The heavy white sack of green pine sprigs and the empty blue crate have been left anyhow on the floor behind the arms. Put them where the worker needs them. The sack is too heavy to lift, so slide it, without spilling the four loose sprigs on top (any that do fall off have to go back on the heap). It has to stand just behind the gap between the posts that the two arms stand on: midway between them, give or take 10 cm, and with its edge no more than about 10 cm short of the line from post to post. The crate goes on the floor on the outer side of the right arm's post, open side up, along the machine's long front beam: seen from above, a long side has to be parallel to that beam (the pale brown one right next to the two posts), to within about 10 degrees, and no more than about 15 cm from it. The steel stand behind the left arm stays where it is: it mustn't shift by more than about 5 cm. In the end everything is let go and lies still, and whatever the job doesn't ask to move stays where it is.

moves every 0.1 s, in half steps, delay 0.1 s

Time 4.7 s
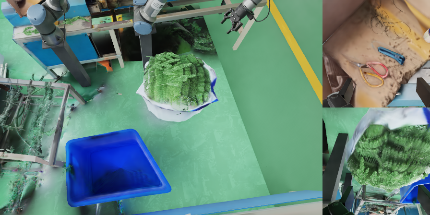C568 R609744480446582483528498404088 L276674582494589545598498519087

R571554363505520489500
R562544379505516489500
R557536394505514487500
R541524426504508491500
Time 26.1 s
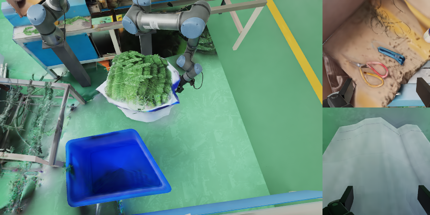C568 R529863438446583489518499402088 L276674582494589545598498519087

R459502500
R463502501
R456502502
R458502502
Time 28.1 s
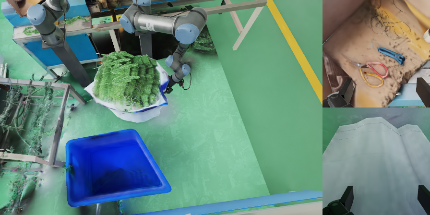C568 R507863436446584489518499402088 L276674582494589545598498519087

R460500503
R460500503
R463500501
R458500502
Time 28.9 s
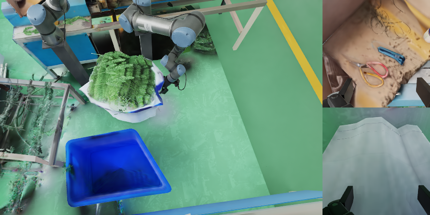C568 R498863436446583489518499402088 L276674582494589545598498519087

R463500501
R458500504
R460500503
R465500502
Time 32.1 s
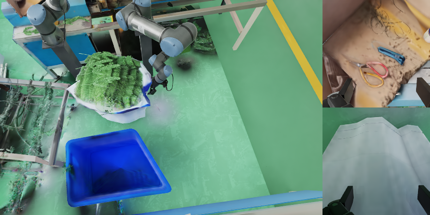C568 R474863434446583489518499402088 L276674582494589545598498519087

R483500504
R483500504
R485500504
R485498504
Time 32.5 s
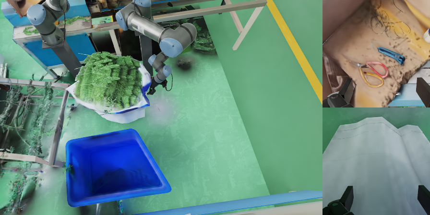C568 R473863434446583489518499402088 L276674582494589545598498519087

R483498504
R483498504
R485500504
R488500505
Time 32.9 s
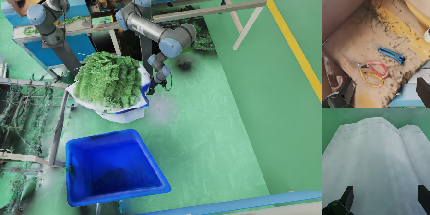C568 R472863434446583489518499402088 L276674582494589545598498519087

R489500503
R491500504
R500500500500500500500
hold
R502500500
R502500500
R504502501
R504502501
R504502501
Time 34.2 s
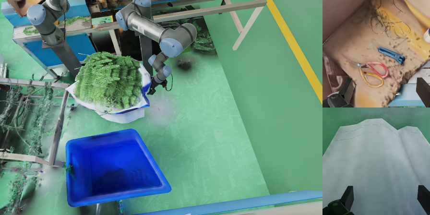C568 R473863434446583489518499402088 L276674582494589545598498519087

hold
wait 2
R514500501
R528500503
R562490499499504498500
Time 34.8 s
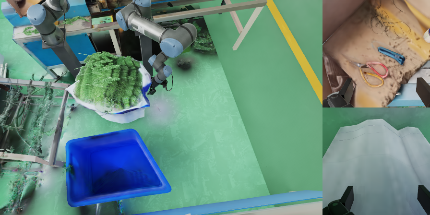C568 R475864434445583489518499402088 L276674582494589545598498519087

R586478492497508495500
R612460480496516491500
R620452472497520489500
R602434436495528486500
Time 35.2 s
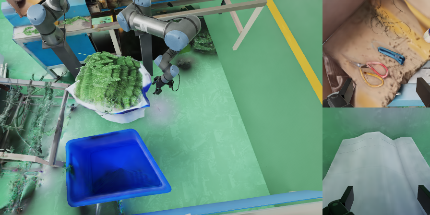C568 R492858432448585493509497400088 L276674582494589545598498519087

R576422409493532486500
R540412380492536484500
R525410372492536482500
R514410366492536482500
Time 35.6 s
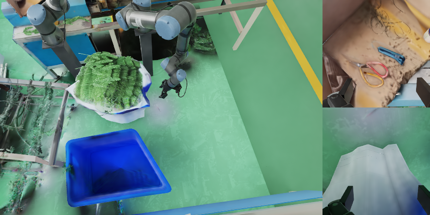C568 R501844414455589499488493401088 L276674582494589545598498519087

R512410365492536482500
R505418363492538484500
R493422360492540482500
R477438357492540482500
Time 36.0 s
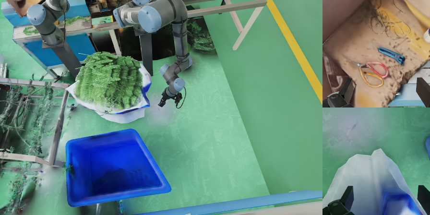C568 R502830390465594505464491407088 L276674582494589545598498519087

R462450353492540482500
R445472355492538482500
R431486360492538482500
R419502367492536482500
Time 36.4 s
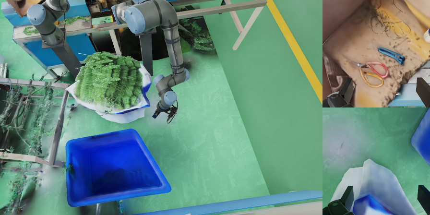C568 R495823367476597507445492417088 L276674582494589545598498519087

R412508370494536484500
R410516373494536484500
R410516373494536484500
R420514388493532486500
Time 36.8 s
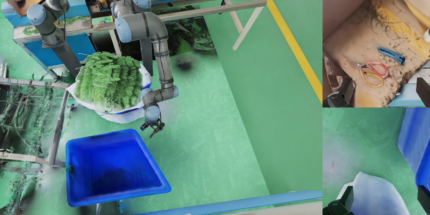C568 R478825340490599506425496434088 L276674582494589545598498519087

R429512402495526488500
R453508433498518491500
R465506450498514493500
R485504478499506498500
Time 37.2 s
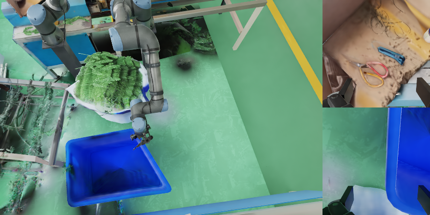C568 R469827327496600505417500444088 L276674582494589545598498519087

R492502490
hold
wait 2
R498512500
R496526499
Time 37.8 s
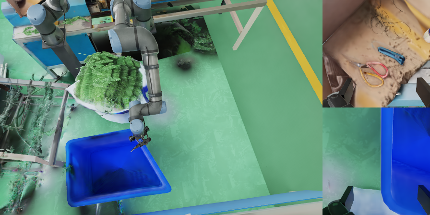C568 R467828325497600505416500446088 L276674582494589545598498519087

R491554502
R489572502
R487590503
R487592503
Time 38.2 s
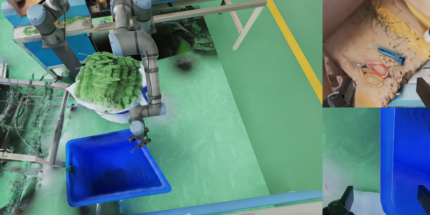C568 R466837325497600504416500446088 L276674582494589545598498519087

R489582503
R491572504
R496554501
R496542501
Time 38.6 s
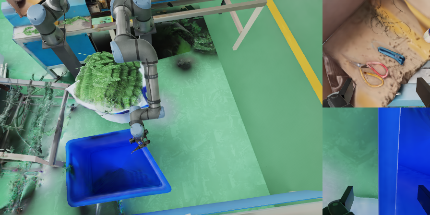C568 R464853326497600504416500446088 L276674582494589545598498519087

R498522501
R498510501
hold
hold
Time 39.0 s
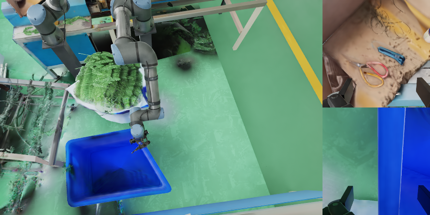C568 R464855326497600504416500446088 L276674582494589545598498519087

R500500502500500500460
R500500502500500500460
R500500502500500500460
R499498498500500500460
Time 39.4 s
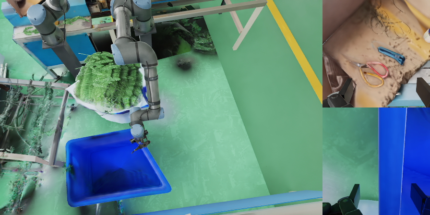C568 R464856326497600505416500446057 L276674582494589545598498519087

R499498498500500500460
R500498498500500500460
R500500502500500500463
R501502502500500498475
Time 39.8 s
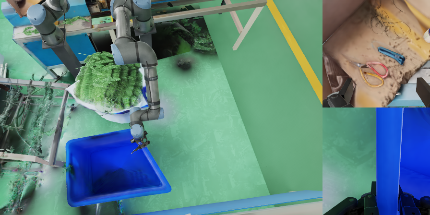C568 R464855326497600504416500446025 L276674582494589545598498519087

R501502502502500499475
R502502500502500499475
hold
hold
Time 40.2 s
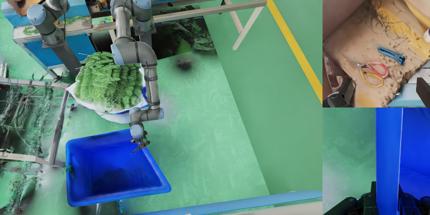C568 R464855326497600505416500446026 L276674582494589545598498519087

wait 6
R510500500500502500490
R518498500
R535488500500504502490
R546478499499504504490
R569474496497508505490
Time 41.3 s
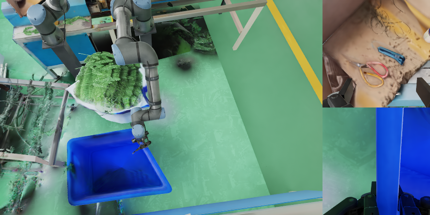C568 R467855326496600505415500447025 L276674582494589545598498519087

R580474491496508507490
R600482494497510503490
R607486493498508501490
R612490496498508500490
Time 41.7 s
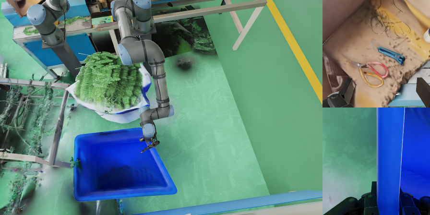C568 R484853326493600504412496453025 L276674582494589545598498519087

R614492499498506500490
R612496505500506500490
R612498507500506500490
R607496508500506500490
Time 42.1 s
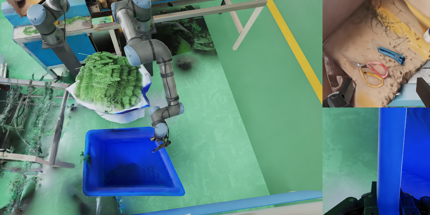C568 R501852327493600504410496456025 L276674582494589545598498519087

R601496508
R581496505498504500490
R571498505
R549498504
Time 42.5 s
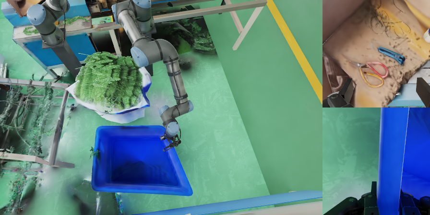C568 R518852329493600504409495458025 L276674582494589545598498519087

R536496503
R518496500
R511496498
R503496497
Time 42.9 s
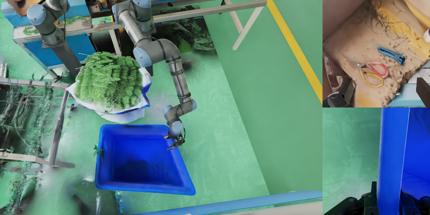C568 R523852329493600504409495459025 L276674582494589545598498519087

R503498497
R503498497
R503498497
hold
hold
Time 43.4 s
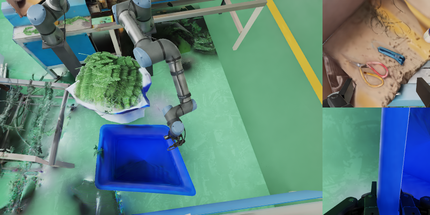C568 R524852329493600504409495459025 L276674582494589545598498519087

R511498498
R519498498
R540500497
R554502497
R579502499498500500490
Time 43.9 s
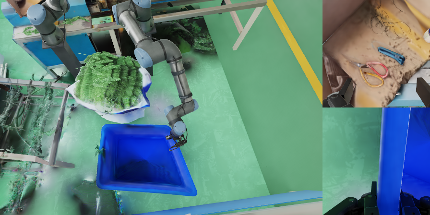C568 R530851328493600504409495459025 L276674582494589545598498519087

R593500500496498499490
R610500506494500499490
R617500508492502498490
R619500517494504499490
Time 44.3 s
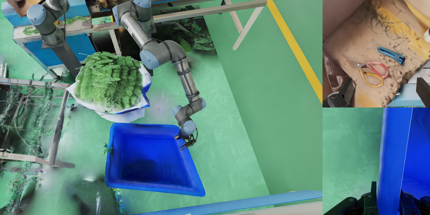C568 R545851329494600501409495459025 L276674582494589545598498519087

R619500519
R617500527
R618502533
R613500544500502500490
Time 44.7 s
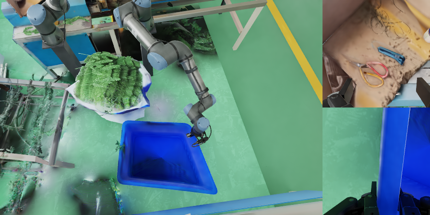C568 R567851333495600499408495460025 L276674582494589545598498519087

R612500548
R608500555
R606500557
R601500566
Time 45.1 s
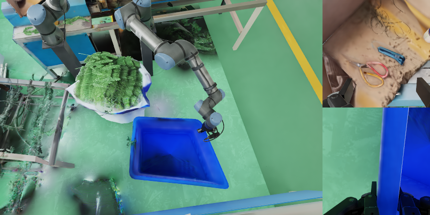C568 R587851342495600499408495461025 L276674582494589545598498519087

R598500569
R592500578
R590498580
R584496586498498500490
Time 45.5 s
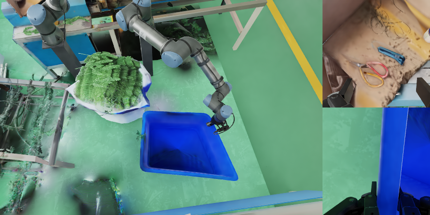C568 R606853357494600500408495461025 L276674582494589545598498519087

R584492586
R576492595
R573492596500498500490
R564492600500496500490
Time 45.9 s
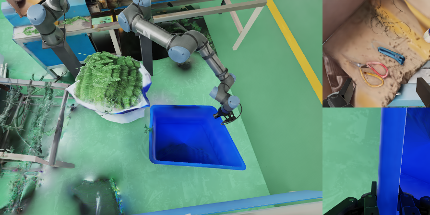C568 R619853374494600499409495460025 L276674582494589545598498519087

R562490602
R552492607499496498490
R549492611499496498490
R540492613500494500490
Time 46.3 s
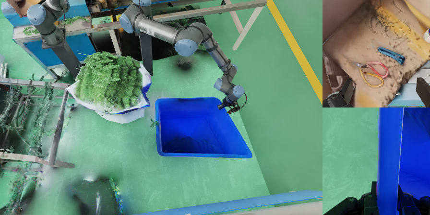C568 R628852391495600499410495457025 L276674582494589545598498519087

R536490614500494500490
R527492616500494500490
R523492617500492500490
R519492618504492501490
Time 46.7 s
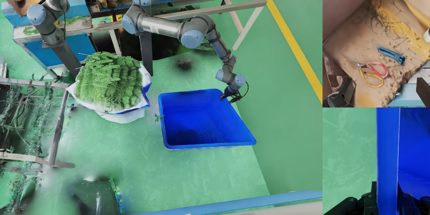C568 R633852412494600499411495454025 L276674582494589545598498519087

R512492618506490501490
R506494621507490504490
R503494622507488504490
R500494619507488504490
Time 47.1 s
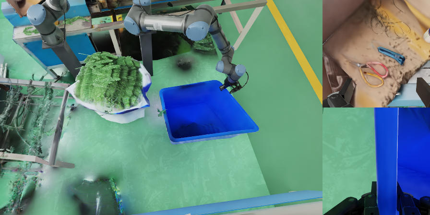C568 R635852434492600503415495448025 L276674582494589545598498519087

R493494620509488504490
R489494619509490506490
R487494620509490506490
R485494614509490506490
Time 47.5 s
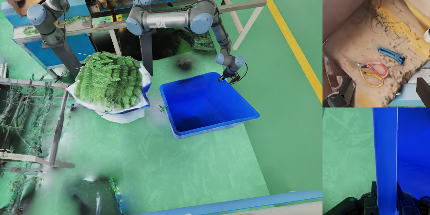C568 R633852455488599507419495442025 L276674582494589545598498519087

R484494607509490506490
R487496587507492504490
R488496573505494503490
R492496550
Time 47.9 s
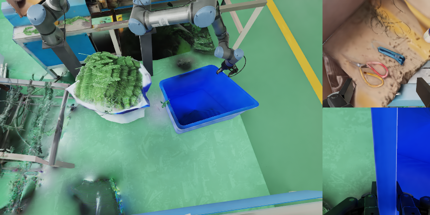C568 R630851475484598512423495436025 L276674582494589545598498519087

R495496538501498502490
R498496518
R501496506
hold
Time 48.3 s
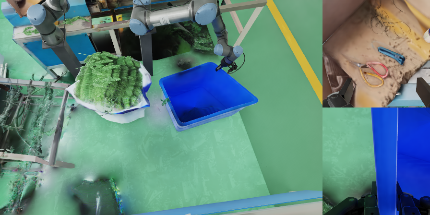C568 R629851480483598512424495436025 L276674582494589545598498519087

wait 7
R498500510
R496500517500498500490
R492500539
R491500553502494500490
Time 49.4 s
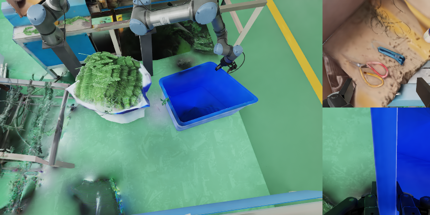C568 R629851481483598512424495435025 L276674582494589545598498519087

R488500575502494500490
R485500585503494503490
R486500598503494503490
R488500598505494503490
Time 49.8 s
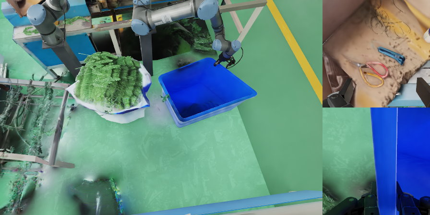C568 R626851494481597513426495433025 L276674582494589545598498519087

R490500600503494503490
R494500599503496503490
R502500599
R509500599
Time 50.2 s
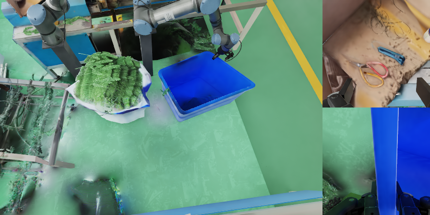C568 R625851512479597514428494430025 L276674582494589545598498519087

R522500596
R533502594500504500490
R549502586500508500490
R555506579500512500490
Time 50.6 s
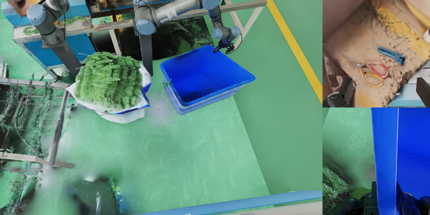C568 R629850529479597514428495431024 L276674582494589545598498519087

R568504566502512500490
R575506557502514500490
R583506547500516502490
R585506541500518502490
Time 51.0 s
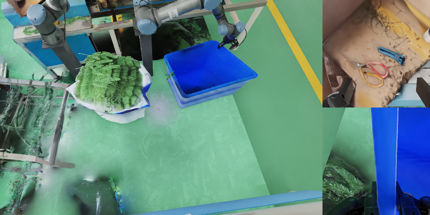C568 R644850541481597517421495438025 L276674582494589545598498519087

R578508534500516502490
R570512525500514500490
R553522517498510501490
R542528512497508503490
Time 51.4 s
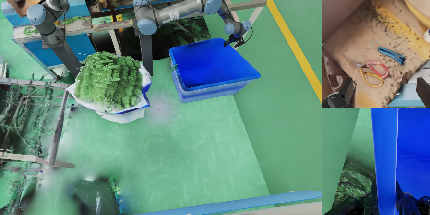C568 R658851546483597518416495446024 L276674582494589545598498519087

R525530508497506505490
R516528504497506505490
R502522499
R495520497
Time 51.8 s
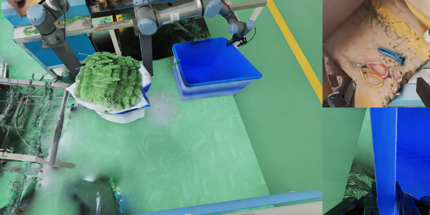C568 R663853548482597518414493449025 L276674582494589545598498519087

R489516495
R489516495
R489516495
R489516495
R489516495
R489516495
R489512495500498502525
R489506495500498502525
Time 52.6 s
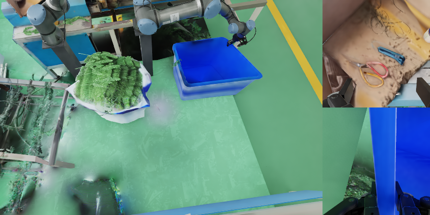C568 R664853548482597518414493449025 L276674582494589545598498519087

R489500495500498502540
R495492497500500502540
R503476497500500500540
R503468495500500500532
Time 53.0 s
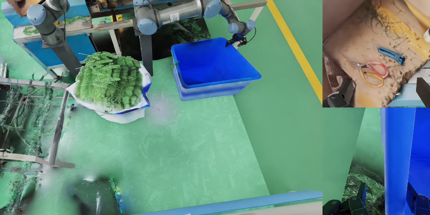C568 R663852548481597517414492449062 L276674582494589545598498519087

R510436486500500500519
R513412482500500500507
R511380472
R506368468
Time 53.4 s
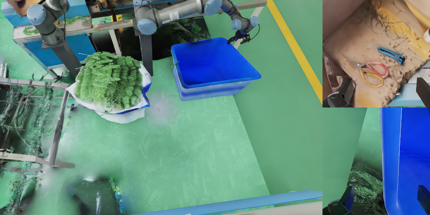C568 R665839545481597518414493449088 L276674582494589545598498519087

R494360457
R486358455
R482372456
R484384463
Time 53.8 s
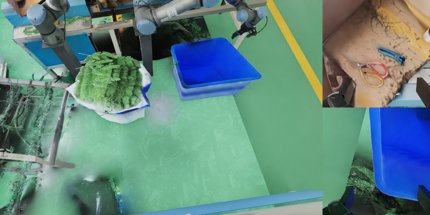C568 R664810538482597518414493449088 L276674582494589545598498519087

R488422472
R491442479
R494478490
R495492495
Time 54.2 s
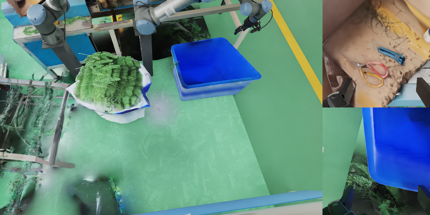C568 R663798534482597518414493449088 L276674582494589545598498519087

R498506500
R498506500
R498506500
R498506500
R498506500
R498506500
R498504500
hold
